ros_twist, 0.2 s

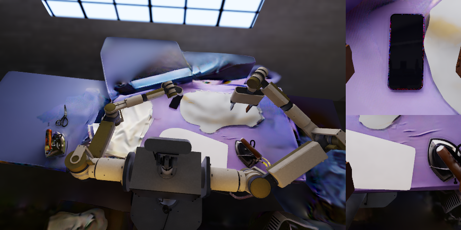R 425 -381 406, -2 1 -100, -4 -100 -1, 84. L 688 7 159, 44 -13 -89, -28 -96 0, 84. Camera -168 -22 1323, 49 2 -87, 8 -100 2

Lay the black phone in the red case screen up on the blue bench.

right_twist: {linear: {x: 0.000, y: 0.000, z: 0.000}, angular: {x: 0.00, y: 0.00, z: 0.00}}
right_gripper: {position: 0.084}
left_twist: {linear: {x: -0.004, y: -0.008, z: -0.003}, angular: {x: 0.00, y: 0.00, z: 0.00}}
left_gripper: {position: 0.084}
